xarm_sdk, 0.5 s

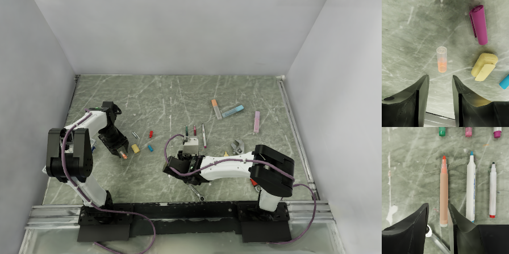R 191 -11 50, 71 2 -71, 2 -100 0, 25. L 258 277 41, 0 1 -100, 66 -75 -1, 30. Camera -179 18 968, 52 -4 -85, -3 -100 3
right.set_servo_cartesian([190.9, -10.9, 50.2, 179.9, -45.0, 1.4])
right.set_gripper_position(243)
left.set_servo_cartesian([257.6, 276.5, 41.2, -179.7, -0.3, 41.2])
left.set_gripper_position(291)

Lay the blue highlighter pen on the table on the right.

right.set_servo_cartesian([231.2, -45.2, 96.4, 180.2, -44.8, -6.8])
right.set_gripper_position(244)
left.set_servo_cartesian([259.5, 275.6, 85.4, -179.8, -0.5, 41.1])
left.set_gripper_position(302)
